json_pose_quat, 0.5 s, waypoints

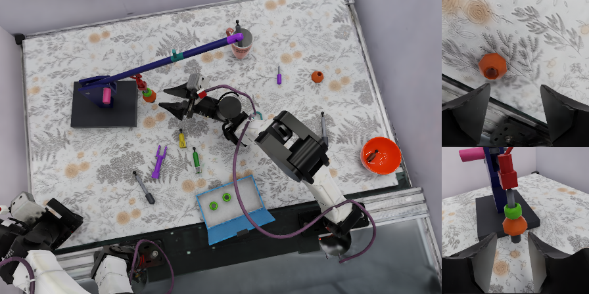R 430 117 104, 44 88 19, 90 -43 -10, 39. L 124 448 50, 34 18 -92, 57 -82 5, 64. Camera 116 9 883, 18 -3 -98, -18 -98 0
{"right": {"position": [0.430, 0.117, 0.104], "rotation": [0.439, -0.558, -0.305, -0.635], "gripper": 0.039}, "left": {"position": [0.124, 0.448, 0.050], "rotation": [0.033, -0.934, -0.297, -0.195], "gripper": 0.064}}

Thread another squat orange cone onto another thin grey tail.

{"right": {"position": [0.362, -0.043, 0.069], "rotation": [0.304, -0.805, -0.187, -0.474], "gripper": 0.040}, "left": {"position": [0.115, 0.478, 0.058], "rotation": [0.061, -0.927, -0.324, -0.177]}}
